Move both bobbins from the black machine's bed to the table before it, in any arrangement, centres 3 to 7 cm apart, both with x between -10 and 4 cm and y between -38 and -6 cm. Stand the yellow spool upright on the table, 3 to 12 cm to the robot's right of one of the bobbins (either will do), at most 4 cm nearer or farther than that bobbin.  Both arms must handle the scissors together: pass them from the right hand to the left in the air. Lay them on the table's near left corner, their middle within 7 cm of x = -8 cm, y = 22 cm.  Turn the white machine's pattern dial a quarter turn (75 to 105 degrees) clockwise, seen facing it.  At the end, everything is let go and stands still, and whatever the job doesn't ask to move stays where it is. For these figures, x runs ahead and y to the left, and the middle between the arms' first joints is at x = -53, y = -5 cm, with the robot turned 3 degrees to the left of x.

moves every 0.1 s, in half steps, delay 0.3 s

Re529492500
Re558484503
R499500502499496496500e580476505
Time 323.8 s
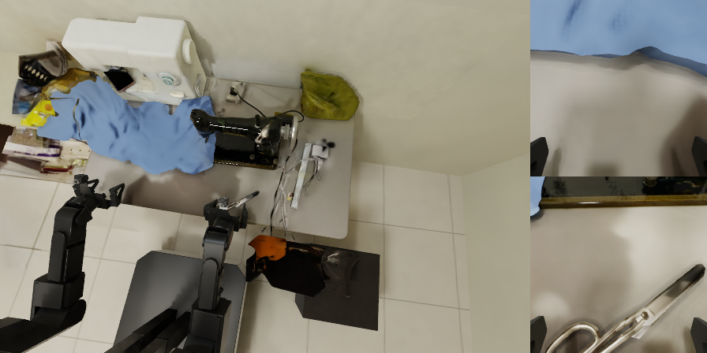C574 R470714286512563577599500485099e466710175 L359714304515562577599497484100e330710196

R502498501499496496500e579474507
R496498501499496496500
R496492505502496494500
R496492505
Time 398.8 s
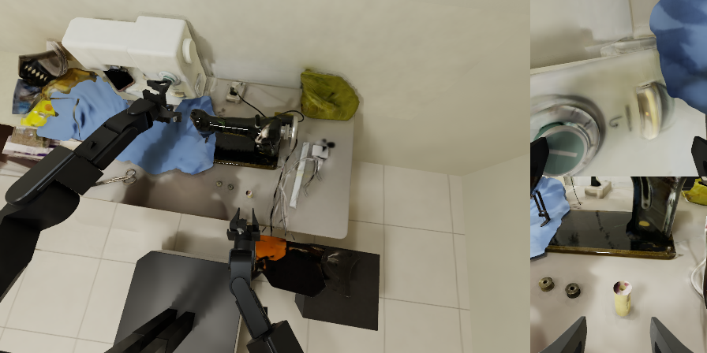C574 R485701278502534594600500498043e522670170 L416688380532546583479589459099e363638279

L496490507507502512500
L496490507507502512500
L498488506505502512500
L496488507505502512500
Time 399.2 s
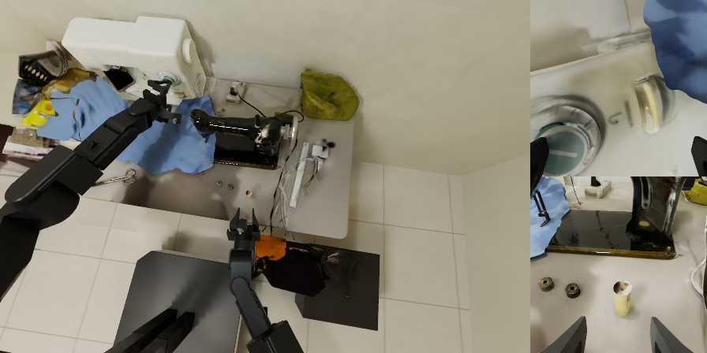C574 R485701278502534594600500498043e522670170 L415689380531546583471588462099e363637279

L496488507507502512500
L495488509507502512500
L498488508507502512500
L496488507507502512500
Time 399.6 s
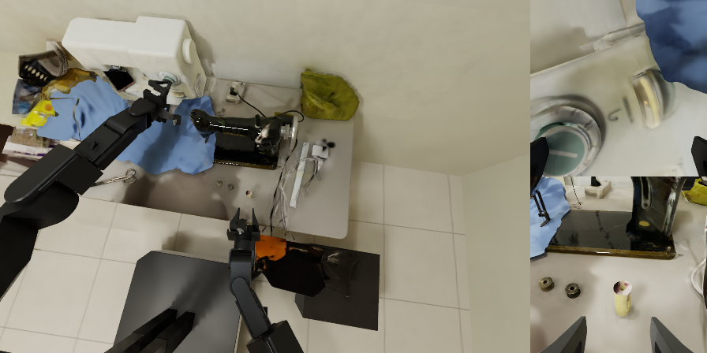C574 R485701278502534594600500498043e522670170 L414689381529547583464586465099e364636279

L496488507507502512500
L498488508507502512500
L500488506507502512500
L496486507507502512500
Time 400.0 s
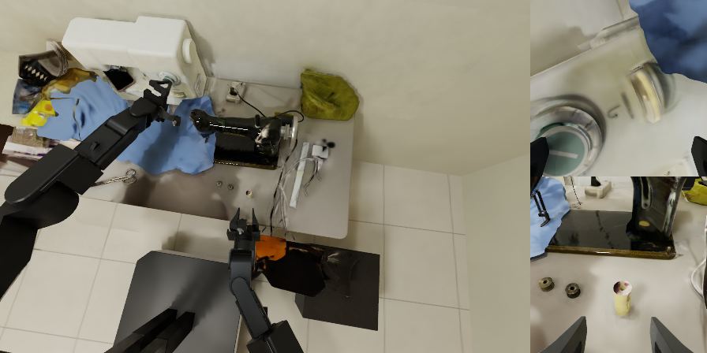C574 R485701278502534594600500498043e522670170 L413689381528546584456584468099e365636279

L496488507507502512500
L500486506505502510500
L500486506503502509500
L498486506504500507500
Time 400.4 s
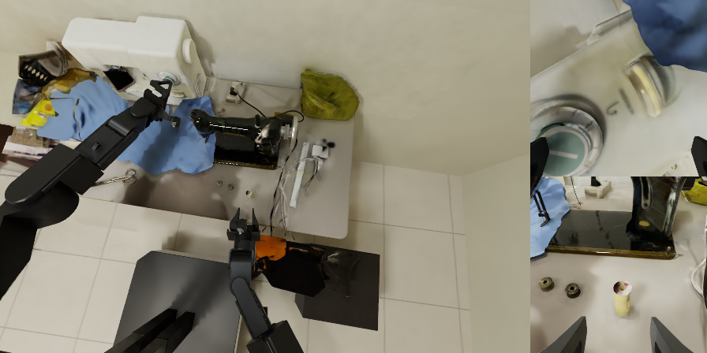C574 R485701278502534594600500498043e522670170 L412689381526546585449581472099e366636279

L500488506
L501488504
L500488506
L503488505
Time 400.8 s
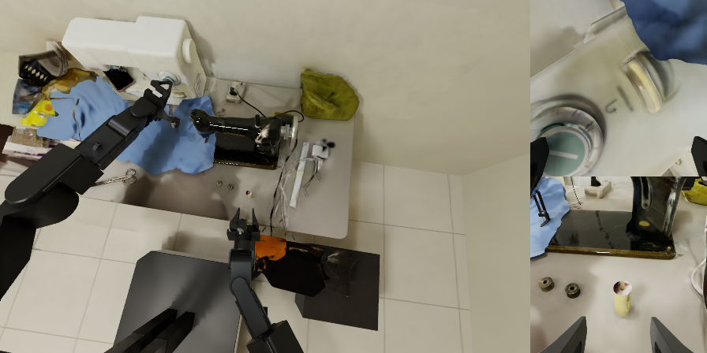C574 R485701278502534594600500498043e522670170 L412689382525546585445579473099e366635279

L503488505
L501488504
L501488504
L501488504
L505488504
L505488504
L503488505
L501488504
L500488506
L501488504505500506500
L498488506505502510500
L500488506507504512500
L503488505507504512500
L501488504507502512500
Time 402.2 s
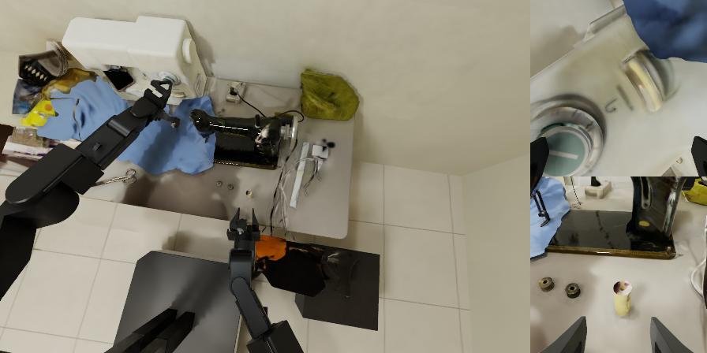C574 R485701278502534594600500498043e522670170 L412689382525546585444579474099e366635278

L503488505507502512500
L503490505507502512500
L503488505507502512500
L503488505505502512500
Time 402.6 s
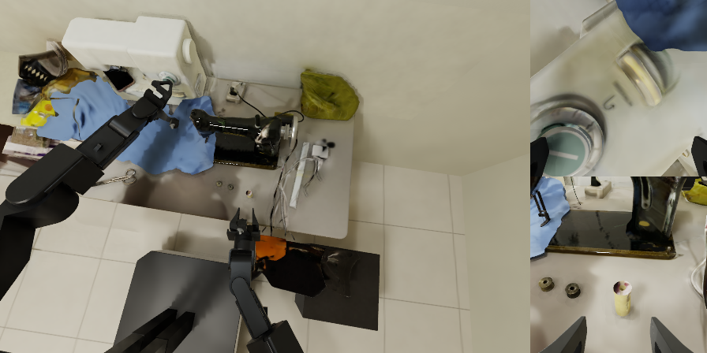C574 R485701278502534594600500498043e522670170 L411688382523545586437575478099e367635278

L503488505505504512500
L503490505505504512500
L503490505507502512500
L501488502507502512500
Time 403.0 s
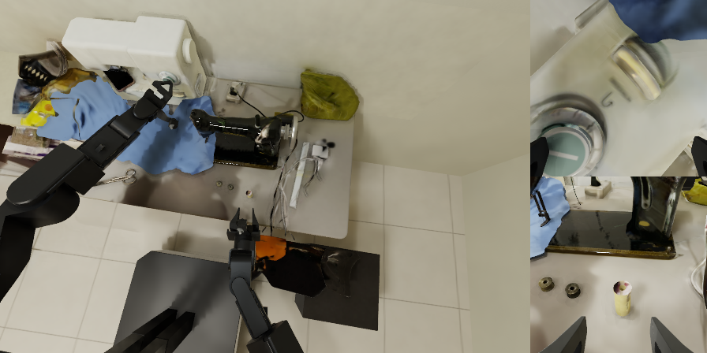C574 R485701278502534594600500498043e522670170 L410688383522544587432571481099e368634278

L501490502507502512500
L506490502505504512500
L508488502505506512500
L503488505507504512500
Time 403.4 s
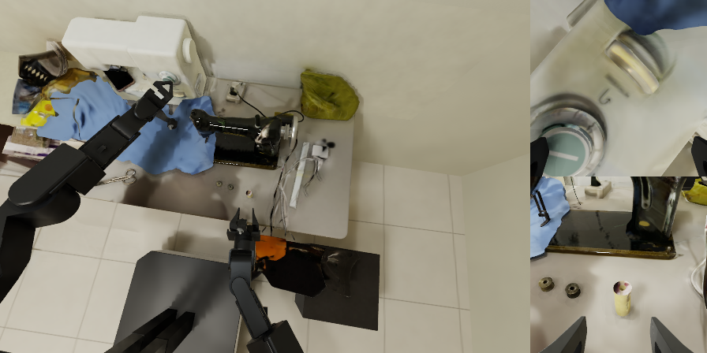C574 R485701278502534594600500498043e522670170 L410688383520543588426566484099e370634278

L503488505507504512500
L503488505505502512500
L503488505505502512500
L503488503507502512500
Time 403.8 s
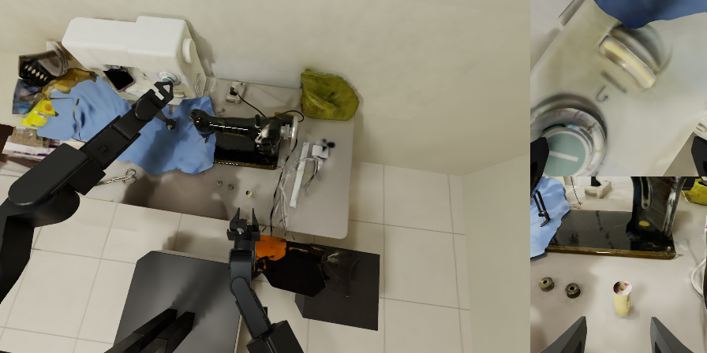C574 R485701278502534594600500498043e522670170 L409687384519543588421560488099e370634278

L503488503507502512500
L503488503507504512500
L503488503507504512500
L503488503505504512500
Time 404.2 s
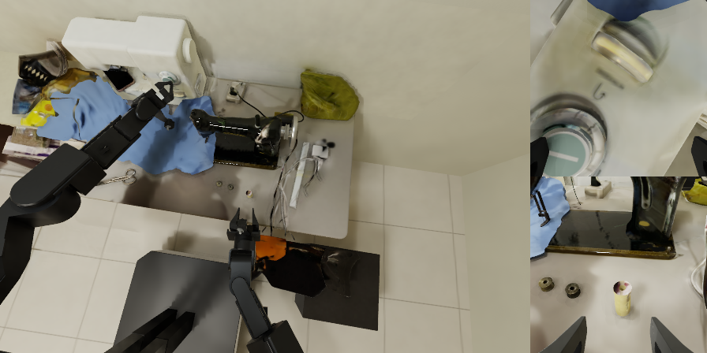C574 R485701278502534594600500498043e522670170 L408687384518542589417555491099e371634277

L508488502505504510500
L508488502503502509500
L505488504505502506500
L506490502
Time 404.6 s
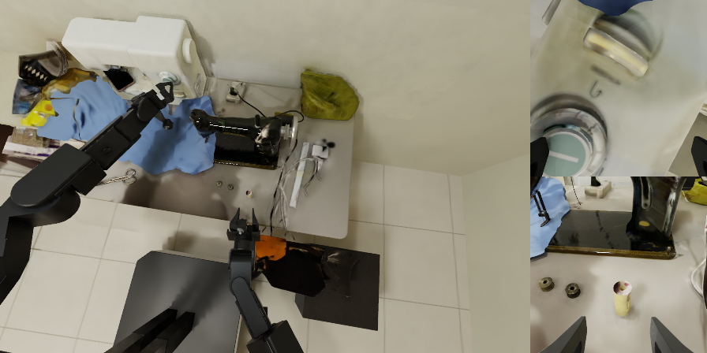C574 R485701278502534594600500498043e522670170 L408686385517541590413549494099e372634277

L506490502
L510490501
L513490500
L508490502
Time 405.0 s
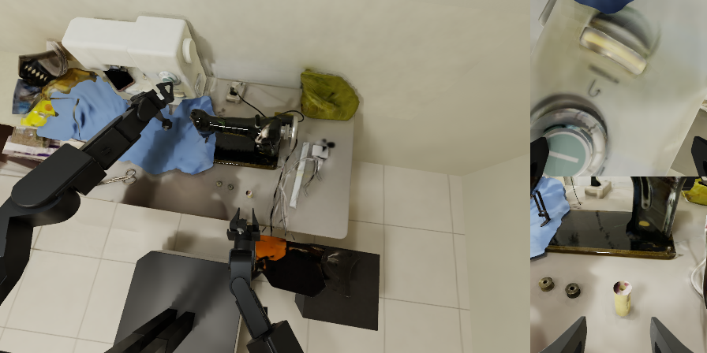C574 R485701278502534594600500498043e522670170 L408686385517541590412546495099e372634277

L508490502
L508490502
L506490502
L506490502
L506490502
L508490500
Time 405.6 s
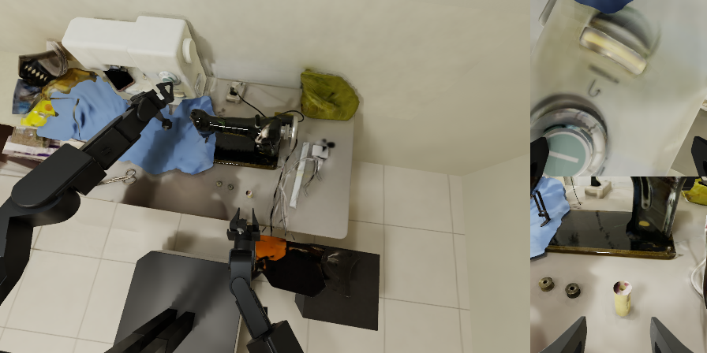C574 R485701278502534594600500498043e522670170 L408686385517541590412546496099e372634277

L510490501
L513490500
L508490500
L506490502
L510490501
L509492497
L509496492501500502500
L507496490
L508500488
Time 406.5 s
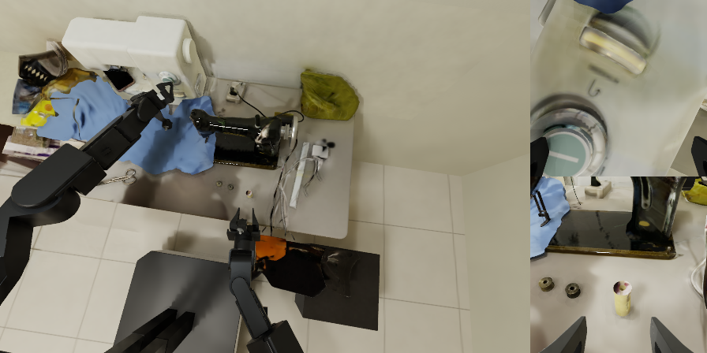C574 R485701278502534594600500498043e522670170 L408686385516540590411546495099e372633277

L503512482
L501524477494502500500
L496514470491500489500
L489498466492496479500
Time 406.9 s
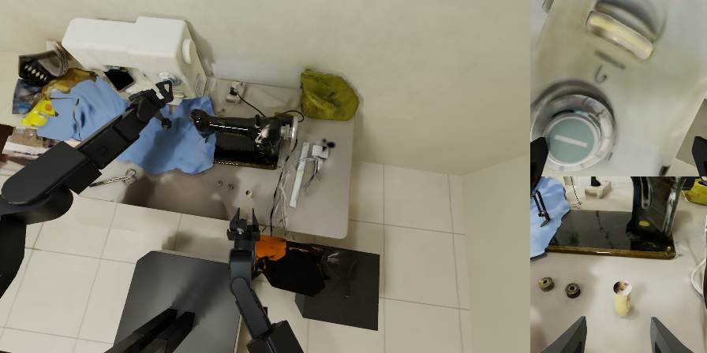C574 R485701278502534594600500498043e522670170 L407683384515538591411545496100e367632279

L484488462490496476500
L487492461490496478500
L505498462492500483500
L513502462493502488500
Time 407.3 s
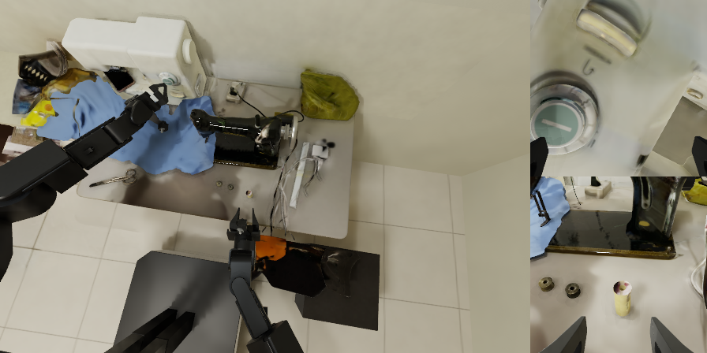C574 R485701278502534594600500498043e522670170 L402683381514539591415552491100e356630281

L510504465493500489500
L502506471494500492500
L498508479493500494500
L500510479493500494500
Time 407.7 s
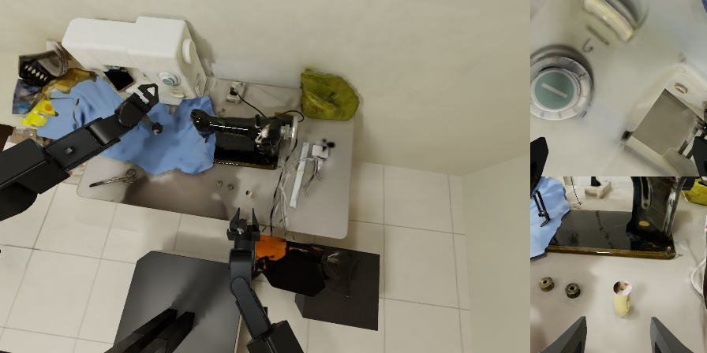C574 R485701278502534594600500498043e522670170 L399680376515540591421560487100e344629281

L502508478495500494500
L503510476493500494500
L501514477493500494500
L503514484495500496500
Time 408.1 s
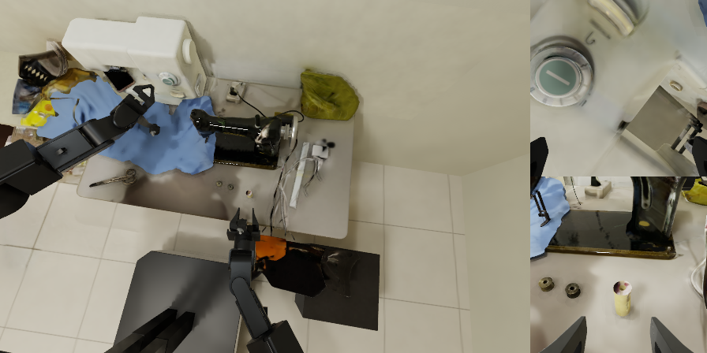C574 R485701278502534594600500498043e522670170 L398678373516539591424563486100e339629281

L506520487494500498500
L508524488494502500500
L510524488494502500500
L508522488
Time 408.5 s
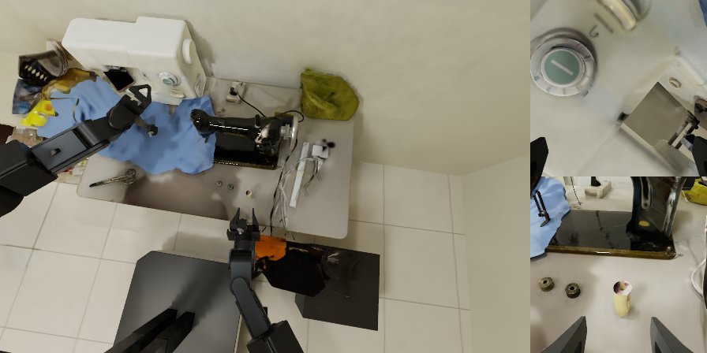C574 R485701278502534594600500498043e522670170 L397677372516539591425565485100e336629281

L508522488
L509518490
L509512492
L504508495
L501508496
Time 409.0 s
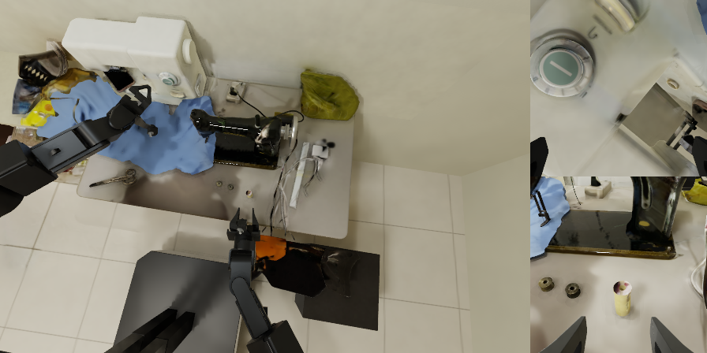C574 R485701278502534594600500498043e522670170 L397677372516540590426565484100e336629281

L503506497
L502506499
L501506498
L501506498
L501504498
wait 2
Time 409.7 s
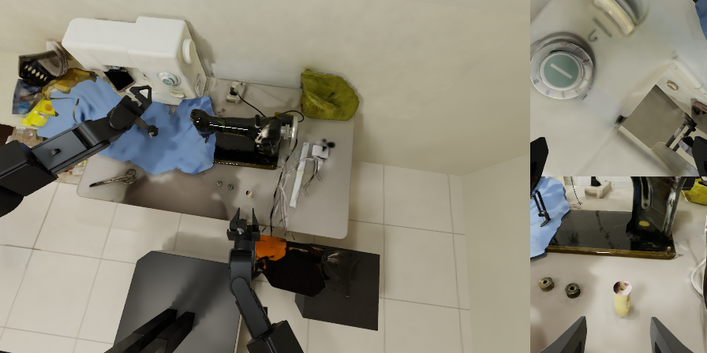C574 R485701278502534594600500498043e522670170 L397677371516540590426565484100e336629281

hold
hold
hold
hold
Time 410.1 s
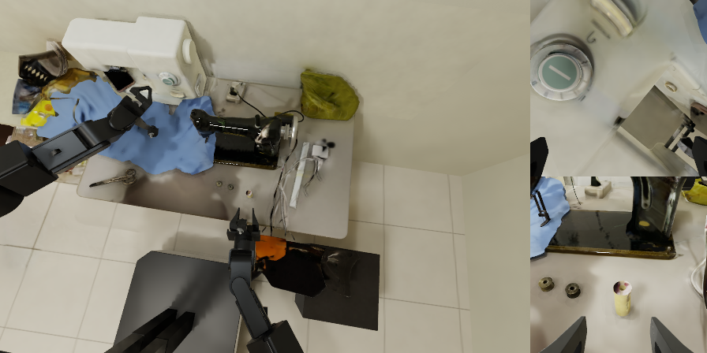C574 R485701278502534594600500498043e522670170 L397678371516541590426565484100e336629281

hold
hold
hold
hold
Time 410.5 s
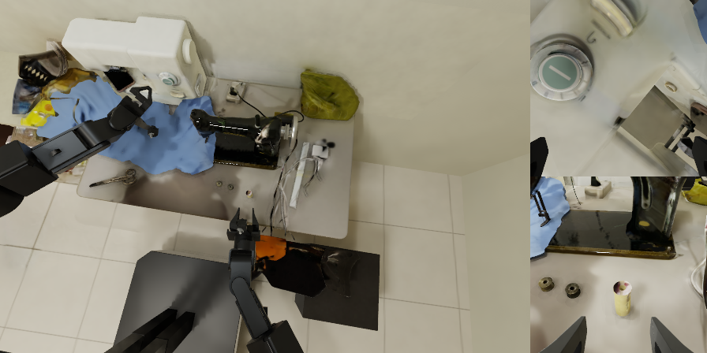C574 R485701278502534594600500498043e522670170 L397678371516541590426565484100e336629281

hold
hold
hold
hold
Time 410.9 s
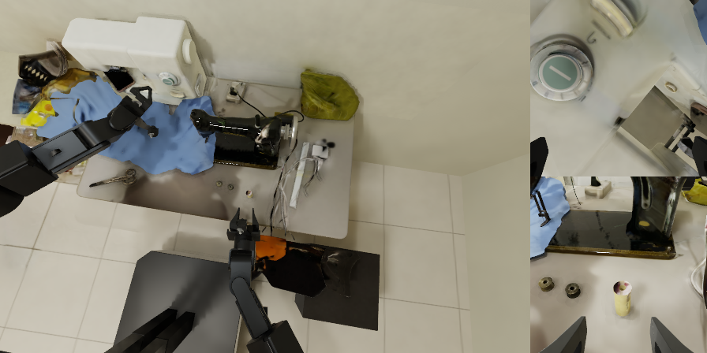C574 R485701278502534594600500498043e522670170 L397678371516541590426565484100e336629281

done
